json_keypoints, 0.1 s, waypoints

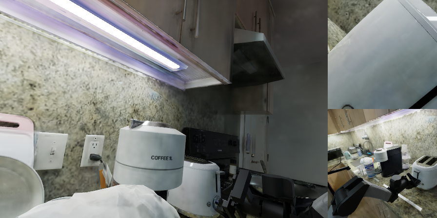R 656 -56 76, 100 -7 -6, -1 -70 71, 68. Camera 398 542 295, 70 -70 15, -71 -69 11
{"arm": {"points": [536.1, -46.8, 84.0, 655.8, -24.6, 44.8, 655.3, -86.8, 107.6]}}

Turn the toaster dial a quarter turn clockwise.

{"arm": {"points": [539.7, -47.1, 78.8, 659.2, -24.6, 40.1, 659.0, -86.4, 101.8]}}
